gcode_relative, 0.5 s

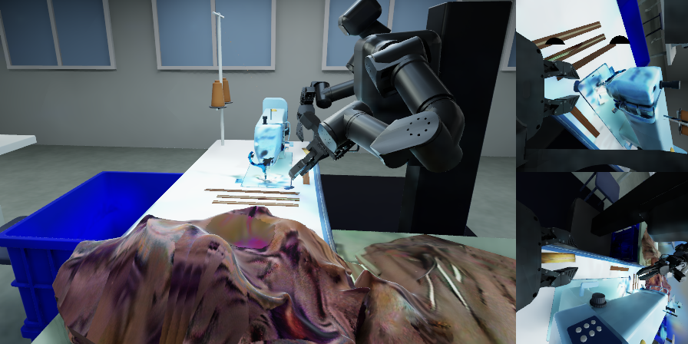R 194 -409 69, -10 70 -71, 99 14 0, 49. L 249 73 60, 50 -43 -75, -62 -79 4, 43. Camera 266 1211 446, 10 -94 -32, -99 -10 0

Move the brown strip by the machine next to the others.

T1 G91 G1 X0.0 Y0.0 Z0.0 A0.0 B0.0 C0.0 S48.9
T2 G91 G1 X-27.5 Y-41.5 Z5.7 A-1.0 B-2.5 C-35.9 S44.0
